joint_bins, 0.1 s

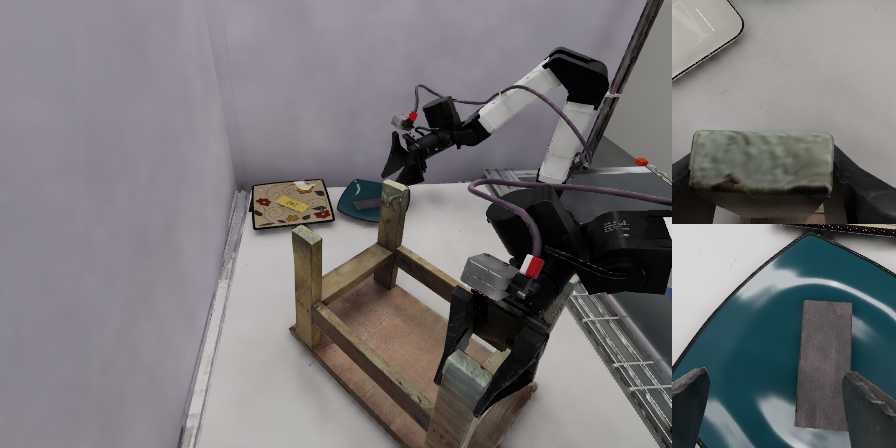R joints -31 90 39 22 -44 -17, 388 -407 104, 90 27 -34, 27 -96 -4, 64. L joints -26 95 78 -23 -60 -33, 431 247 230, 73 60 -32, 63 -78 -2, 48. Camera 583 472 644, -5 -79 -61, -100 6 0

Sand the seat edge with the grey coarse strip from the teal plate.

126 131 127 133 129 128 188 128 128 128 128 128 128 15
